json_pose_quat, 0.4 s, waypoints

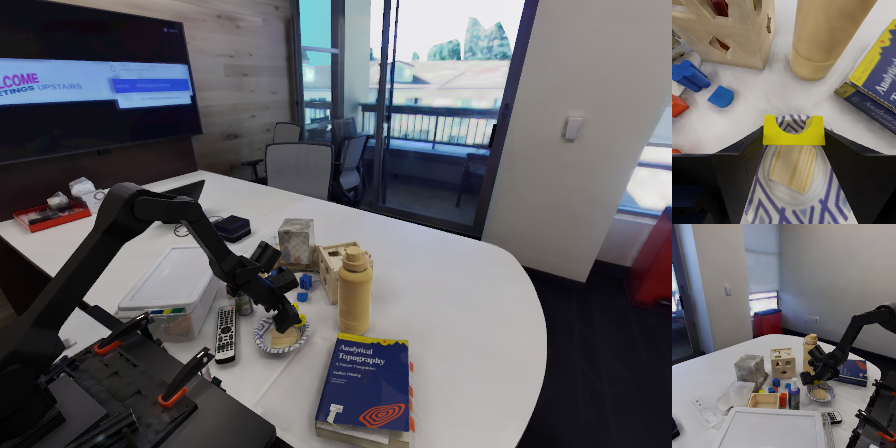R 486 -115 72, 50 -34 -80, -55 -83 0, 56. Camera -11 -532 648, 79 44 -43, 49 -87 -1
{"arm": {"position": [0.486, -0.115, 0.072], "rotation": [0.093, 0.908, -0.272, 0.305], "gripper": 0.056}}

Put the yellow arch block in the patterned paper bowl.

{"arm": {"position": [0.462, -0.107, 0.070], "rotation": [0.092, 0.908, -0.273, 0.305], "gripper": 0.048}}
